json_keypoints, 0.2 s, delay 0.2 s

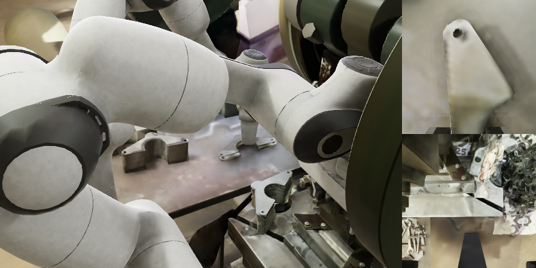R 334 -226 310, 1 1 -100, -2 -100 -1, 78. L 530 366 26, -2 0 -100, -56 -83 1, 26. Camera -148 -672 906, 36 73 -58, 90 -45 -1
{"right": {"points": [332.7, -227.4, 430.0, 334.7, -177.5, 310.4, 333.3, -275.3, 309.5]}, "left": {"points": [532.1, 366.7, 146.3, 517.2, 347.4, 26.6, 542.9, 385.1, 26.0]}}

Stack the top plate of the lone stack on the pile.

{"left": {"points": [535.5, 365.4, 141.8, 523.7, 348.9, 21.8, 546.0, 381.9, 21.7]}}
